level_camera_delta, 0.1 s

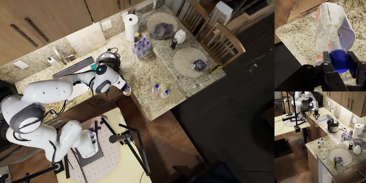R -95 1023 361, 33 94 3, -9 0 100, 29. Camera 1458, 0 96 30, 100 0 0

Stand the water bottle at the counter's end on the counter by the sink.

R494503496499501503471
